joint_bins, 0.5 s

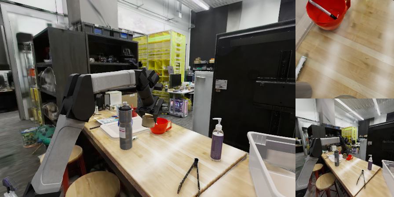R joints -9 118 121 -57 -11 -10, 492 -56 192, 62 9 -78, 9 -100 -4, 61. Camera -112 -424 446, 83 52 -20, 53 -85 0

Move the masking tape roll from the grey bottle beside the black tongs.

121 135 100 153 139 143 175
